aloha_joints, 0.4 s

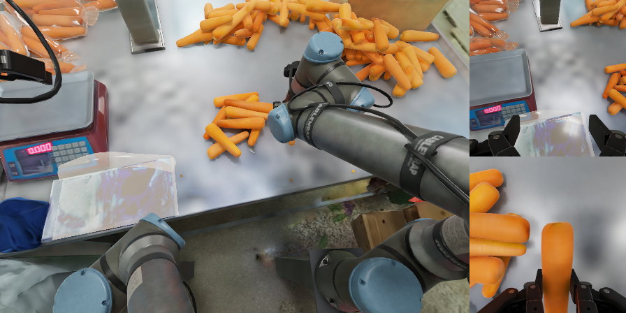R joints -63 -100 -121 -47 91 29, 491 -197 84, 6 1 -100, -3 -100 -2, 35. L joints -46 -54 -110 -85 73 41, 373 364 431, 47 1 -88, 0 -100 -1, 87. Camera 76 1 752, 39 -1 -92, -3 -100 0
[-0.797, -0.942, -1.917, -1.489, 1.269, 0.718, 1.00, -1.097, -1.739, -2.105, -0.824, 1.580, 0.505, 0.40]

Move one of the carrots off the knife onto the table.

[-0.797, -0.942, -1.917, -1.489, 1.269, 0.718, 1.00, -1.169, -1.768, -2.188, -0.740, 1.583, 0.238, 0.00]
